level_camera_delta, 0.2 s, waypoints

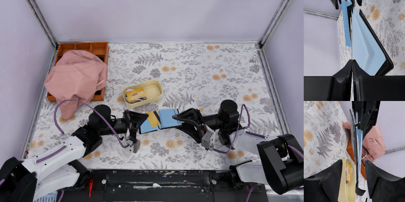R 80 792 359, -98 1 -19, -9 -91 40, 39. L -37 796 384, 95 24 19, -14 89 -42, 1. Camera 964, -1 87 50, 100 2 0

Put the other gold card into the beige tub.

R503497502502501501503 L494510503497496502499
